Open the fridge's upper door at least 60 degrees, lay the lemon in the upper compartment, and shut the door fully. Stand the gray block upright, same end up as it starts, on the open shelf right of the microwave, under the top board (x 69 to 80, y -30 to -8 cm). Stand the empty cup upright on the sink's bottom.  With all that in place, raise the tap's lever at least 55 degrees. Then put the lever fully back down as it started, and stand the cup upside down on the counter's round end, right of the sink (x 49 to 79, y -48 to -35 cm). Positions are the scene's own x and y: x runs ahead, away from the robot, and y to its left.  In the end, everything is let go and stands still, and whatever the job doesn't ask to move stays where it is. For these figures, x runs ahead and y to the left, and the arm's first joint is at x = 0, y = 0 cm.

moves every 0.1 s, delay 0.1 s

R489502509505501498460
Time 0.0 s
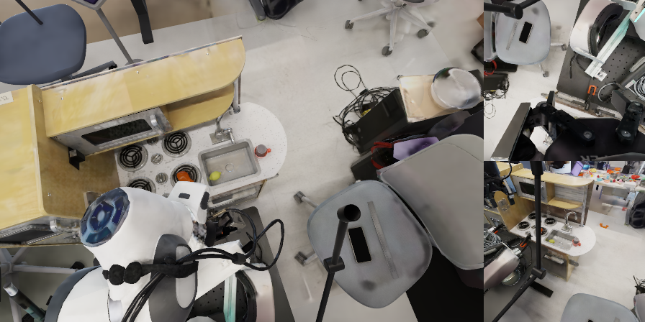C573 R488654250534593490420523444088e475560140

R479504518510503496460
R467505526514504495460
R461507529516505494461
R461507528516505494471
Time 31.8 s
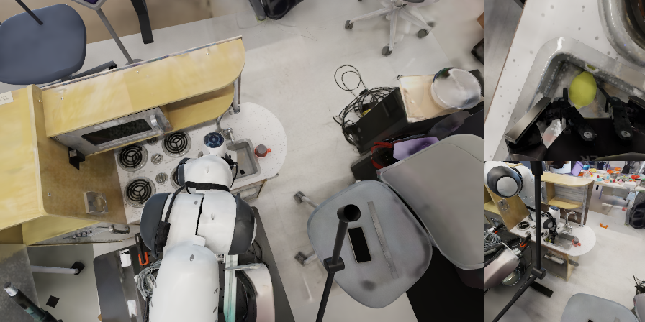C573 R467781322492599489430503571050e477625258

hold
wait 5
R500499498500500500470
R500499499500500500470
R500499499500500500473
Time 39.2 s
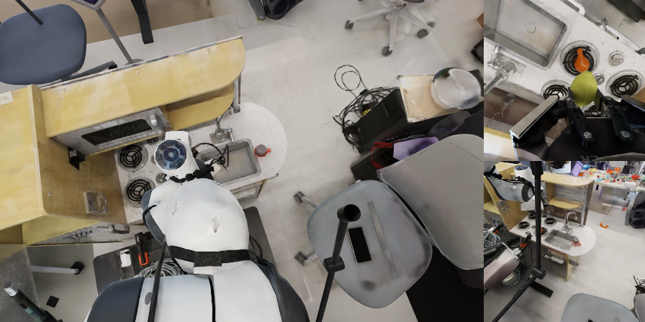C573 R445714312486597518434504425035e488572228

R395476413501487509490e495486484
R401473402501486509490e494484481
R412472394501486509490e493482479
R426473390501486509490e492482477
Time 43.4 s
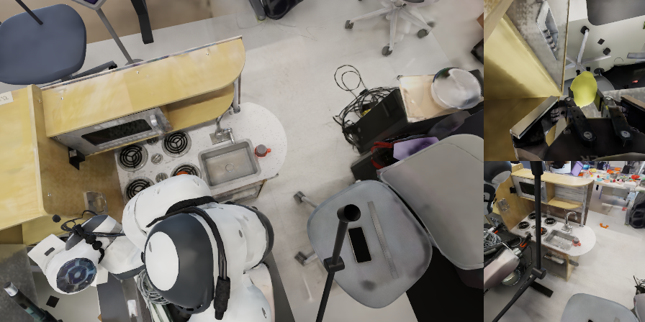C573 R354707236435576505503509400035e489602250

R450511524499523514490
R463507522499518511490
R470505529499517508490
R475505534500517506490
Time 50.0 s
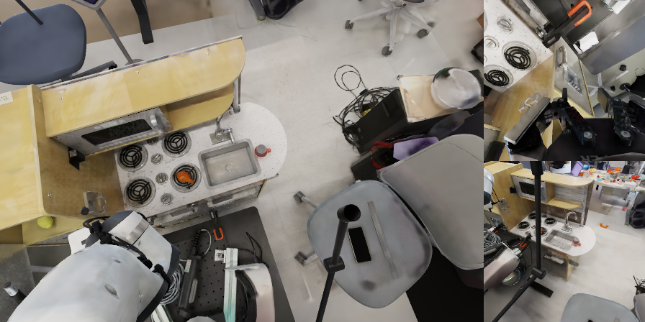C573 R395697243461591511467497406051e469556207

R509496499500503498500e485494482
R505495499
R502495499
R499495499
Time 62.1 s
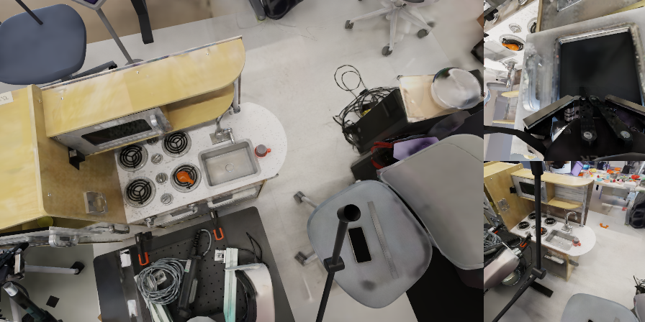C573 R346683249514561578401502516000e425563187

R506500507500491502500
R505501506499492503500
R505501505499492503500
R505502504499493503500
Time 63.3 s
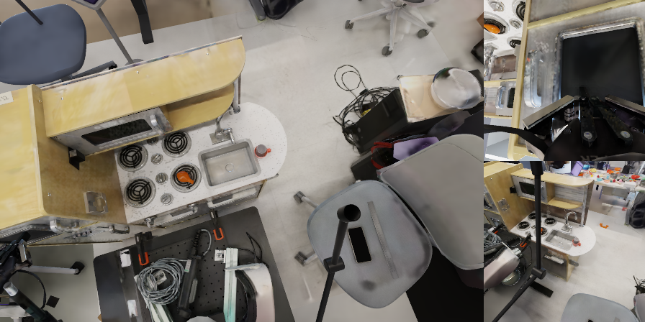C573 R346683255501554584400503500000e427562188

R504502505497498503500
R504502505497498503500
R504502505497498503500
R504502505497498503500
R504502505497498503500
R504502505497498503500
R504502505497498503500
R504502505497498503500
R504502505497498503500
R504502505497498503500
R503494494494497503500
R501487482491495503500
R500470474485492502500
R502456467479490500500
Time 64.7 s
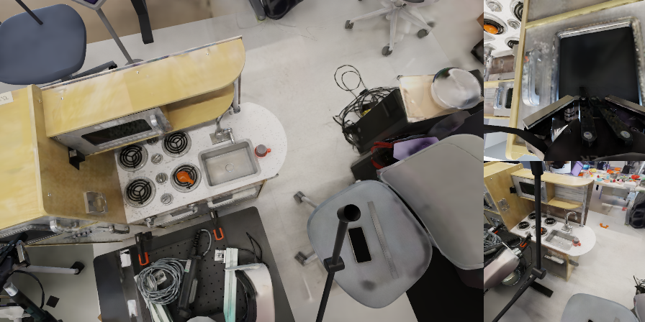C573 R345681254499556583400502498000e430561187

R504443466475488498500
R506436469474486497500
R507435473474485497500
R508438476475484496500
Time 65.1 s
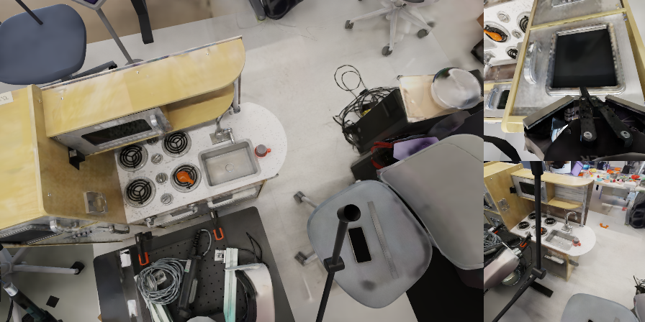C573 R342665247496573568401505489000e443555184

R516441482477482497500
R521443489479480498500
R535446500484477501500
R547450507487476504500
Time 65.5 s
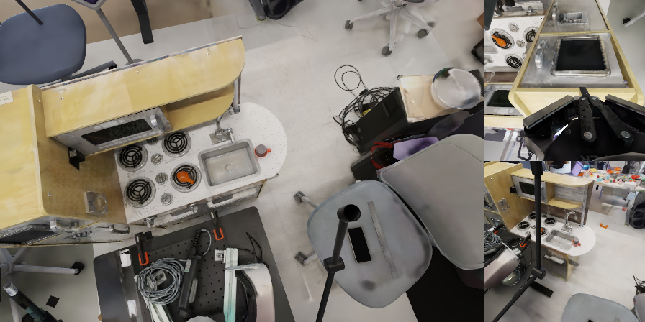C573 R345647243492587548404507472000e460551181

R553462509491478506500
R554473507494480508500
R551481503496481509500
R535490497497486508500
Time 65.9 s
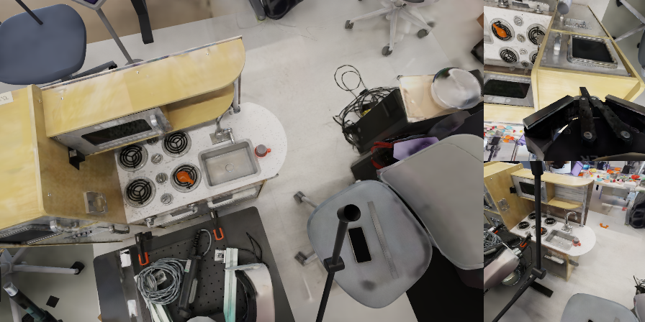C573 R357634249484591539411503455000e476551178

R534492497498487509500
R534492499498487509500
R538491503498486510500
R530493500498489510500
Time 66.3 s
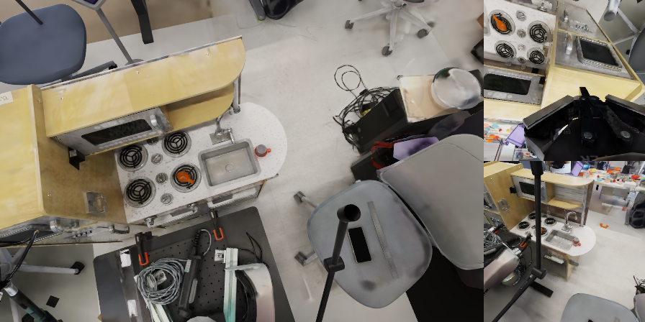C573 R370630253475591533418499442000e491554176

R531492500499488511500
R532493500499487512500
R537492503499486512500
R528493500499489511500
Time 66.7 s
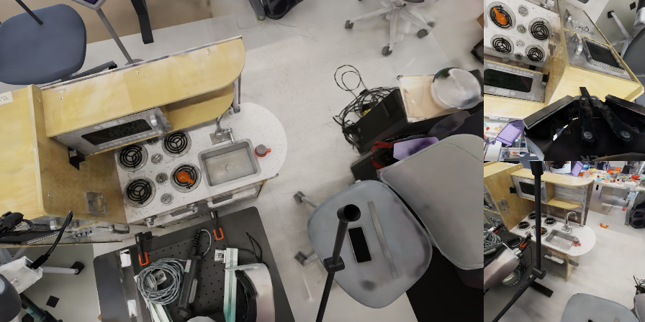C573 R381628258467590529425494434000e503559176

R528493500500489512500
R529493500500488512500
R532494502500487512500
R532493503500487513500
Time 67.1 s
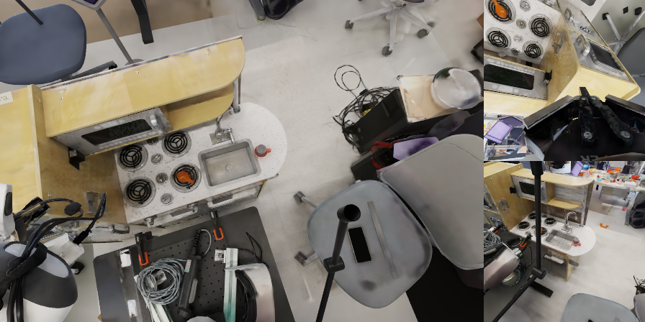C573 R391627262458587525432489427000e515566175

R529494500500489512500
R524494497499490510500
R517495494499491509500
R513495494499493507500
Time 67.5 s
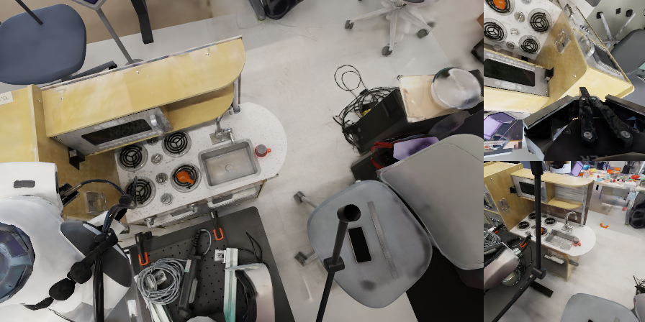C573 R401625266450584521441484421000e524574175

R509496493500494507500
R507496493500495506500
R505496494500495506500
R505497494500495505500
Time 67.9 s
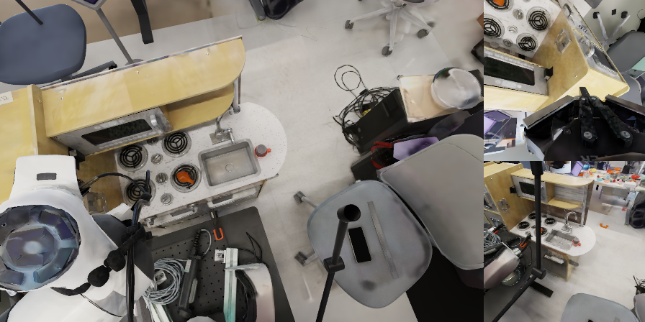C573 R405625267446582518445482418000e529578174

R506497495499496505500
R505496495499496505500
R502495494500497505500
R500494494500497505500
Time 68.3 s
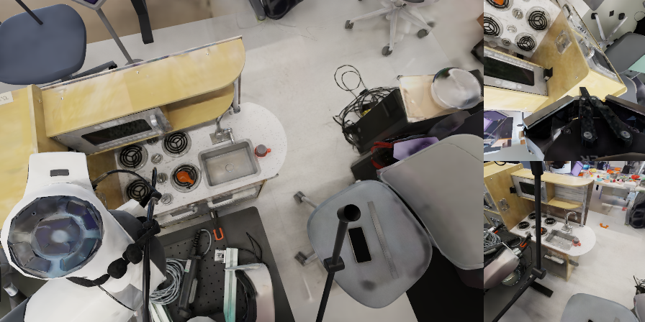C573 R408625268444581517448481417000e531581174

R498494493500498504500
R498495493500498503500
R497496493500499503500
R497496494500499503500
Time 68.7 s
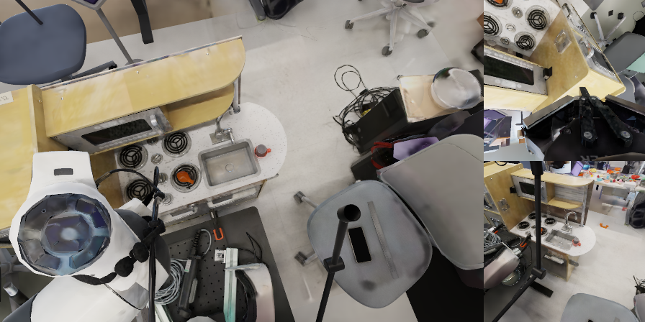C573 R408625268443581516449480416000e532582174

R497496494500499503500
R498497495
R499499496
R499500498
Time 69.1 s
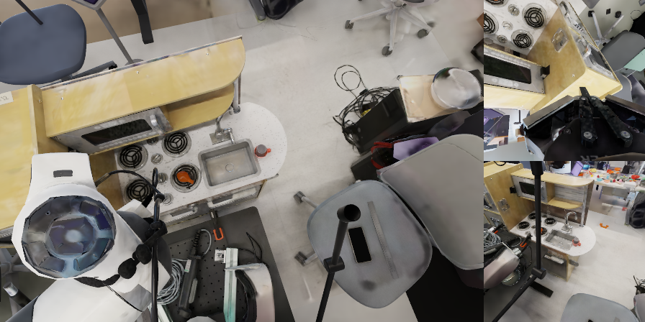C573 R408624267441579515450479416000e533583174

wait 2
R500500502
R500500502
R500500502
R500500502
R500500502
R500500502
R500500502
R501501503e498497500
R502503504499501499500e495494499
R504506506498501498500e491489497
R507510508496500497500e486483496
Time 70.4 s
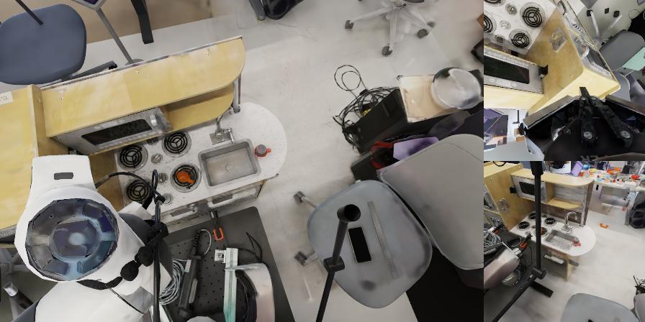C573 R407624266440579515450478416000e533584174

R511514512495500496500e480475495
R514517516494501494500e473469495
R517520519492501493500e466463496
R519523521491501493500e460459498
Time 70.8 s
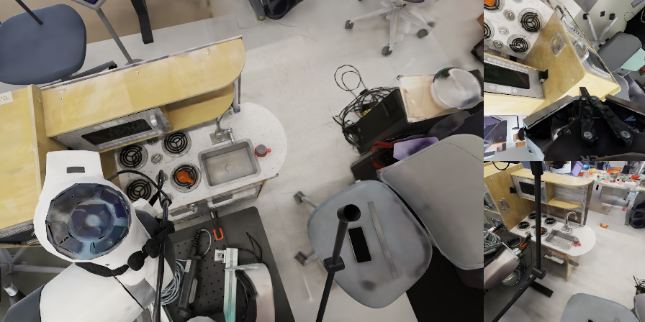C573 R409627267441580511450474417000e529579172

R521525522490501492500e453456500
R523527524489501493500e447455503
R523528526488501494500e441454508
R523529528488501495500e435455513
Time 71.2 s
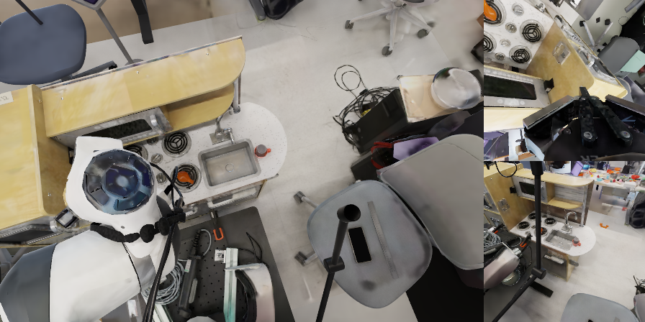C573 R414634272442581504448467421000e519569170

R523530530489501496500e430457519
R523532533489502498500e426460525
R523533537490503499500e423465532
R524534540492504501500e421471539
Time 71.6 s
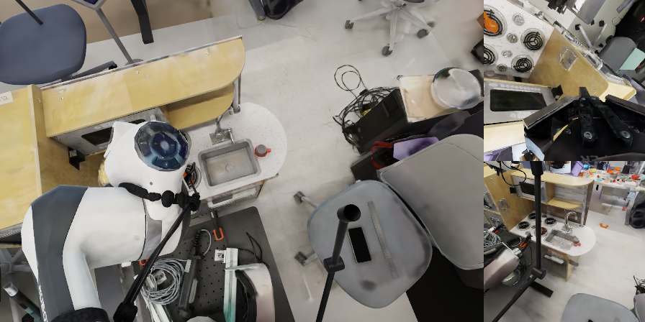C573 R421642280440580498447458426000e503559173

R525536545494505502500e421478547
R526539548496506504500e422485554
R528543552498507505500e425493562
R531547555500507505500e430502569
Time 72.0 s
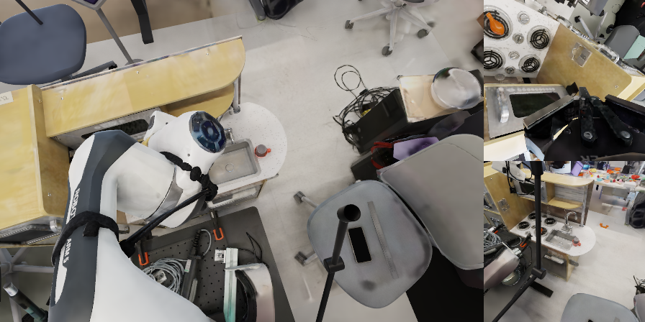C573 R428651292435576500444452433000e484553183

R535551558502508505500e436511575
R539555561504509505500e444520580
R545558562507509505500e451528582
R552561561510510503500e459536582
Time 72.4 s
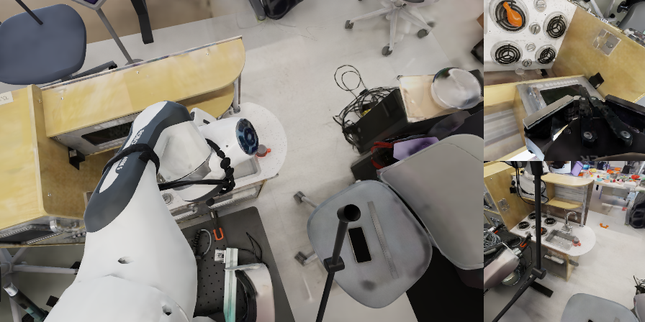C573 R440665308430570512439450438000e468554201

R559563559512510502500e467543581
R564566556513510500500e476549579
R568567551514510499500e484554575
R571568546515510497500e492558571
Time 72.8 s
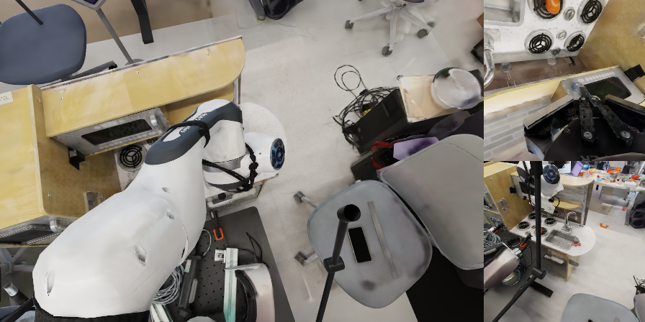C573 R458684324432566532431457441000e459564221

R572568539515509495500e499561565
R573567533515509494500e505563559
R571565526515508493500e509563552
R569563520514507492500e513562545
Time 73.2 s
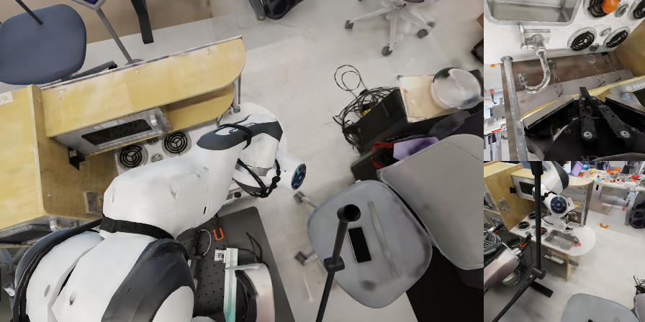C573 R482703333442563552421471446000e458580239

R566559515513507492500e516560539
R561555510512506492500e518556532
R555549507511505492500e518552526
R548543504509504492500e518546521
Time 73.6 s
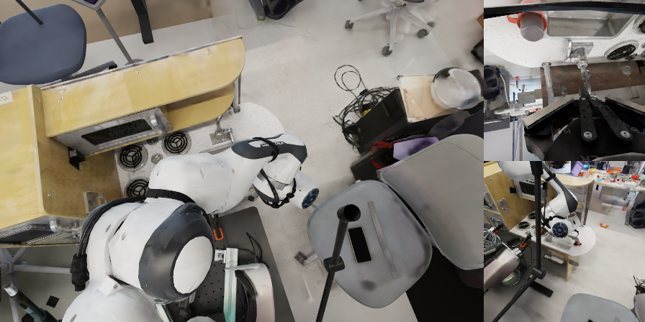C573 R505721335455561566413487453000e462595250

R540536502508503493500e516540516
R531529502507502495500e514533512
R522521503506501497500e512526509
R512514505504500499500e509518506
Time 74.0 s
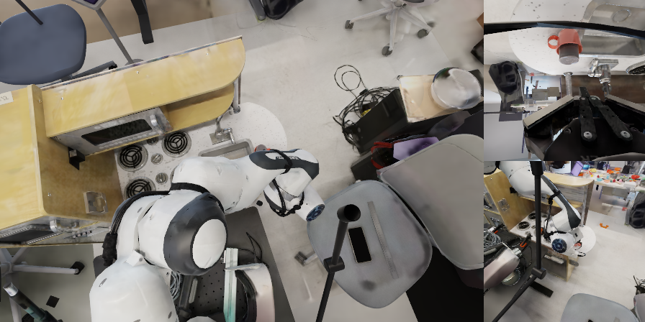C573 R519732333465560572410498457000e466606255

R503506507503499500500e506511503
R497501508503498501500
R494498509503498502500
R494497508502498502500
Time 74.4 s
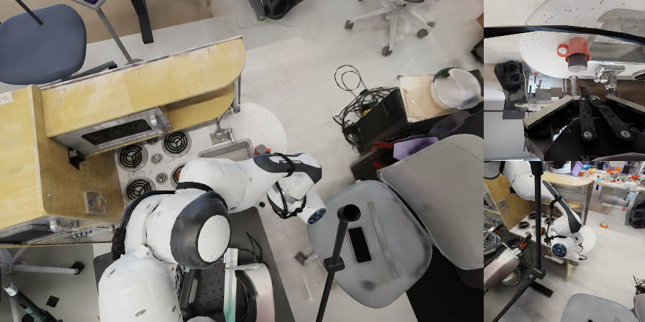C573 R523735333467560573409501458000e467610256

R494498507502498502500
R494498506502498502500
R495499505502498502500
R497500503
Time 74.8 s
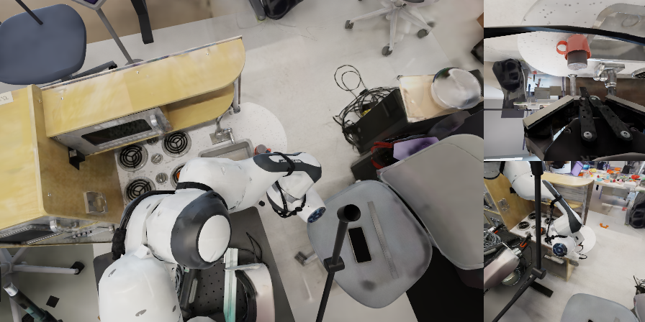C573 R522735334466558574409501457000e468610256

hold
hold
hold
hold
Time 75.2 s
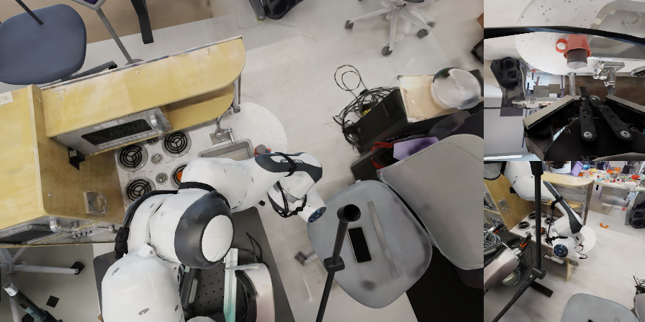C573 R521735335465557574410500457000e468611256

hold
hold
R499500499499500500540
R499500499499500500540
R497513505499500500540
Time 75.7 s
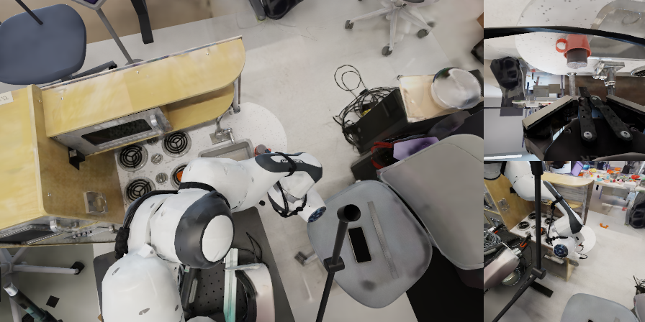C573 R521735335465557574410500457007e469611256

R494526511499500500540
R495526511499500500540
R497531514499501499534
R500530516499502499525
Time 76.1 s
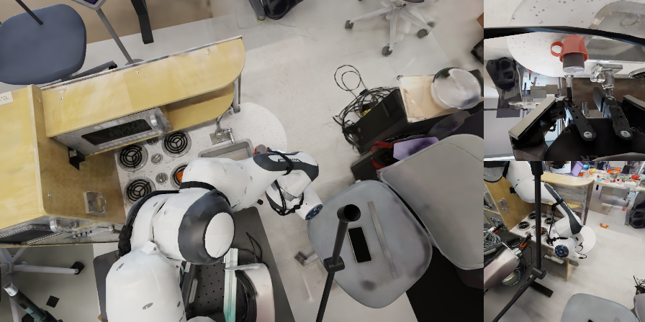C573 R518739337462557573411499455043e469614257

R502528518500503498516
R503525517500503498506
R503521516499503498500
R504517514499503499500
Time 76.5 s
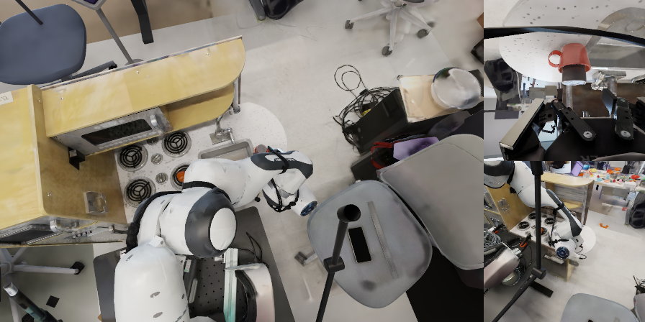C573 R516746340462556573411499454064e469620258

R504514513499503499500
R505512512499504499500
R505511511499504499500
R504511510499504499500
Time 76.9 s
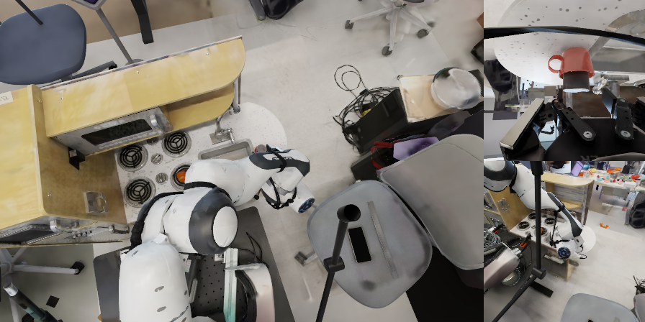C573 R515749343462556573411500454064e470624258

R503511510498504500500
R504509508498504500500
R505507506498504500500
R507505505499504500500
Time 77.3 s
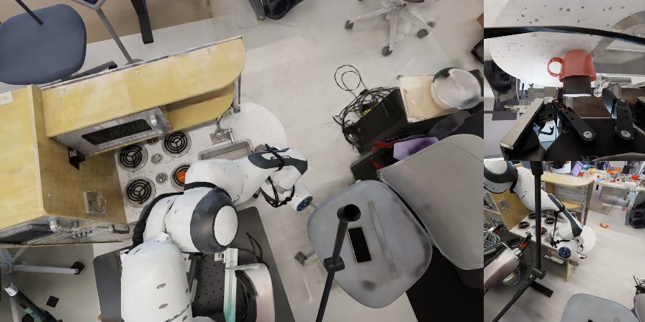C573 R515752345462556573411500454064e470626259

R507503504499504500500
R507503504499504500500
R506503503498504500500
R504503503498504500500
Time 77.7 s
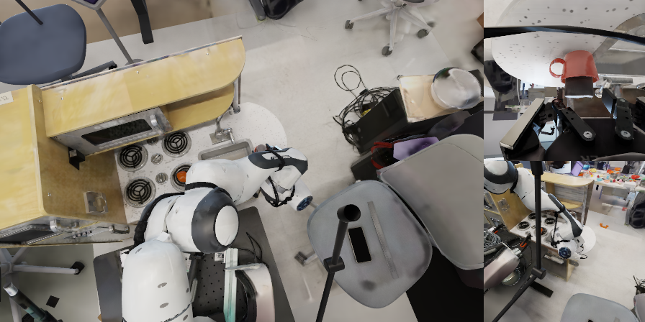C573 R515752345463557573411500454064e470627259

R502502502
hold
hold
hold
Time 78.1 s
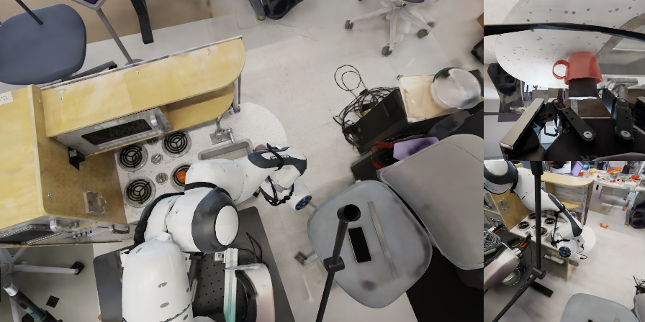C573 R516753346465557574410500457064e470627259

hold
hold
R499500499500499500460
R499500499500499500460
R499500499500499500460
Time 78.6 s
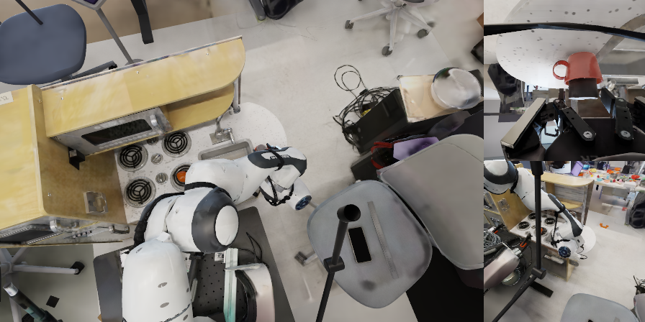C573 R516753346465557574410499457056e470627259

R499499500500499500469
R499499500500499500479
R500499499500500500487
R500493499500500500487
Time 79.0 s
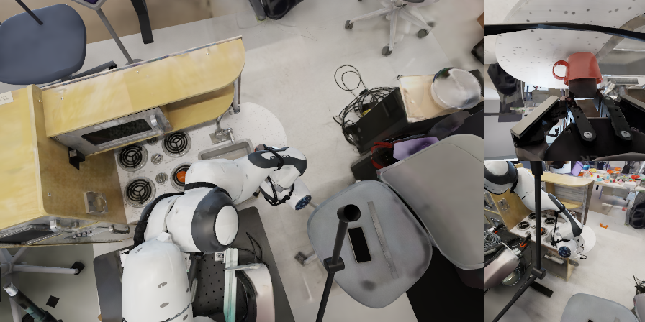C573 R516753346465557574410499457033e470627259

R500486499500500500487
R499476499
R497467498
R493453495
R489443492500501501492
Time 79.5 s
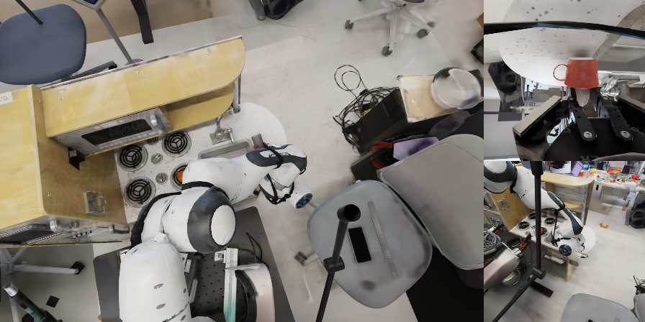C573 R517749347465558574410501457023e468624258

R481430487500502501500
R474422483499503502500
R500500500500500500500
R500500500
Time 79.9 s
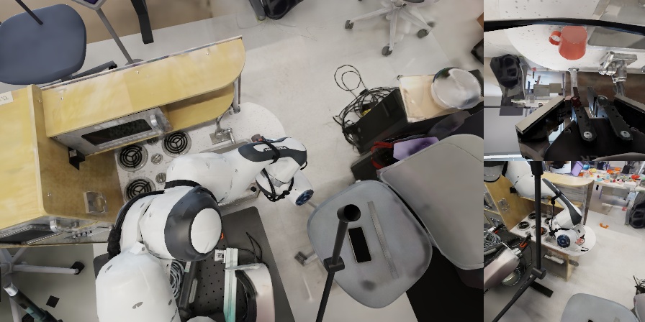C573 R514733349467557575409502458020e463614257

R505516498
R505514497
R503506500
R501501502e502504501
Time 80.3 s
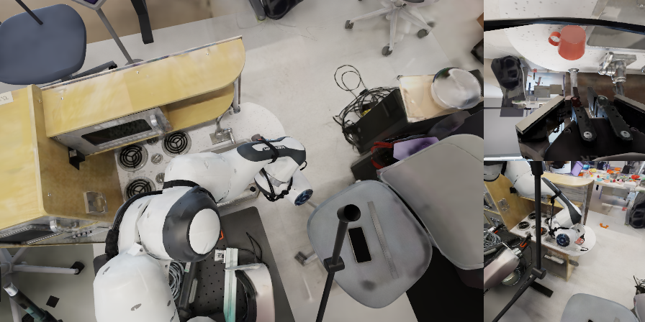C573 R515735348467558574409502458020e463613257

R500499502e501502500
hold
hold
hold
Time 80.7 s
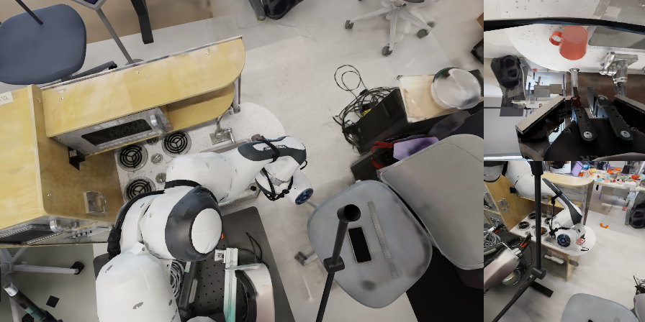C573 R515735349467558575409502458020e464614257

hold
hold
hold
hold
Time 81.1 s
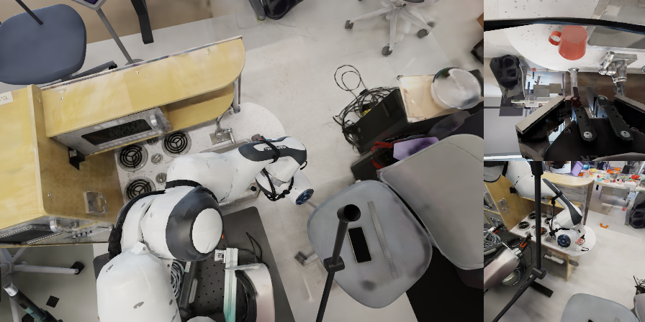C573 R515735349466557575409501458020e464614257

hold
hold
R502501500497503497540
R502503500494505494540
R503506501489508489540
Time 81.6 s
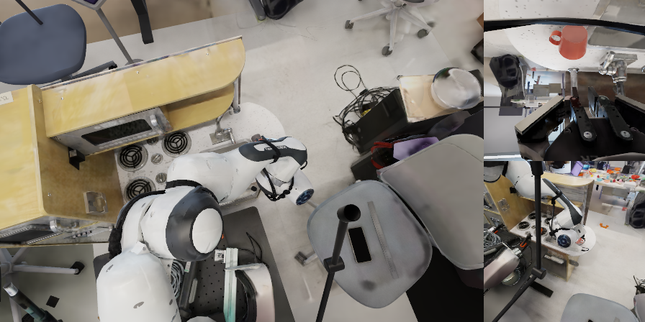C573 R515735349466557575409502458022e464614257

R502507503485511486540
R500507504482513484531
R500507505481513483522
R502507504481513482513
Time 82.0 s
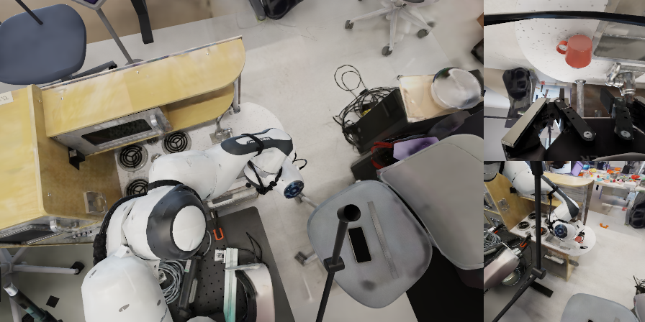C573 R516738349481570569407510464064e456614256

R506508504482513481500
R509509504482512480500
R511510504483512480500
R511509505485511481500
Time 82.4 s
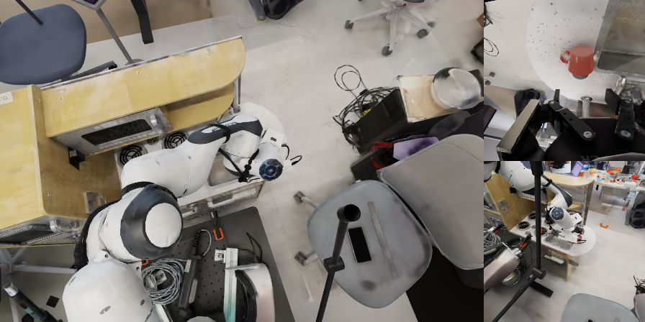C573 R515740349500584555407520469072e446617255

R510507506488510483500
R510505506490509484500
R510503506492508486500
R508500506496507489500
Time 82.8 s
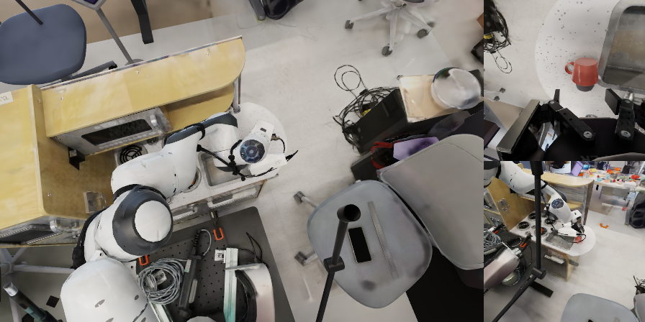C573 R517743349516590541409529471072e441623254

R507498506500506492500
R506496506502505495500
R505495505502504496500
R505493505502504497500
